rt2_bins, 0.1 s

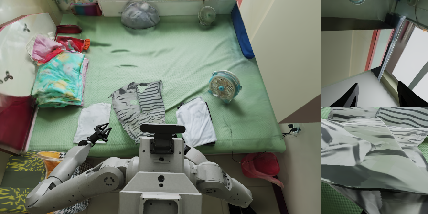R 352 -19 93, 62 58 -53, 66 -75 -5, 0. L 364 380 192, 66 -73 18, 74 62 -23, 49. Camera -122 6 1468, 46 1 -89, 5 -100 1

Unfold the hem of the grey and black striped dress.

0 125 128 122 127 130 126 255 127 127 127 128 128 128 114
